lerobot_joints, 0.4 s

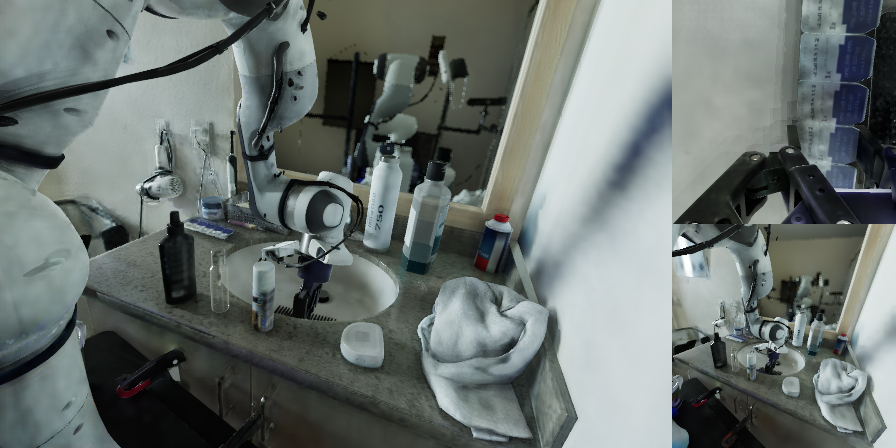R joints -1 29 0 -129 -3 140 73, 446 -15 -107, -31 -2 -95, 91 29 -30, 44. Camera -43 -355 389, 81 46 -38, 53 -85 10
{"j1.pos": -1.1, "j2.pos": 29.2, "j3.pos": -0.4, "j4.pos": -129.2, "j5.pos": -3.2, "j6.pos": 140.2, "j7.pos": 73.2, "grip.pos": 50}

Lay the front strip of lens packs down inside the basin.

{"j1.pos": -1.1, "j2.pos": 29.9, "j3.pos": -0.4, "j4.pos": -127.7, "j5.pos": -4.0, "j6.pos": 139.3, "j7.pos": 74.0, "grip.pos": 5}
